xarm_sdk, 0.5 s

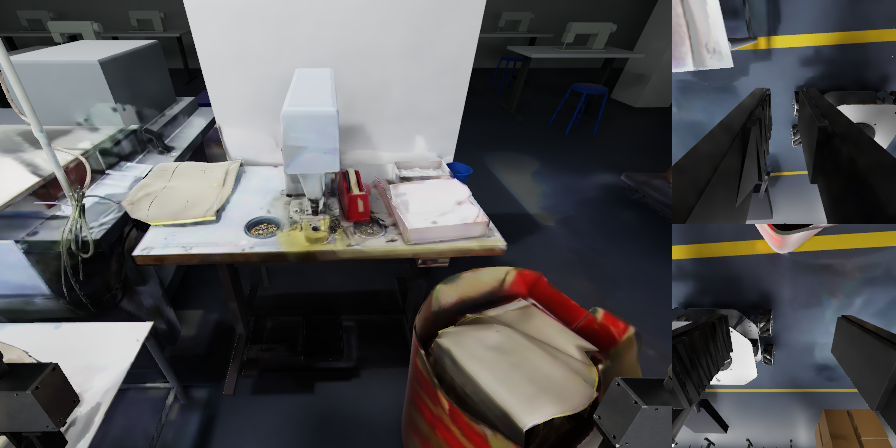R 501 -442 17, -21 2 -98, 0 -100 -2, 72. L 515 443 26, -16 -3 -99, 1 -100 3, 19. Base. Head 0 37. Camera 331 1 594, 80 0 -60, 1 -100 0
right.set_servo_cartesian([501.1, -441.8, 17.2, -178.6, 12.0, 0.5])
right.set_gripper_position(847)
left.set_servo_cartesian([515.0, 443.4, 26.3, 178.4, 9.1, 0.4])
left.set_gripper_position(222)
base.move(0.0, 0.0, 0.0)
head.move(0.0, 36.7)

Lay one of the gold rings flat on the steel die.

right.set_servo_cartesian([501.1, -441.9, 17.2, -178.5, 12.0, 0.5])
left.set_servo_cartesian([515.0, 443.5, 26.3, 178.3, 9.0, 0.3])
left.set_gripper_position(201)
base.move(23.9, -6.0, -2.9)
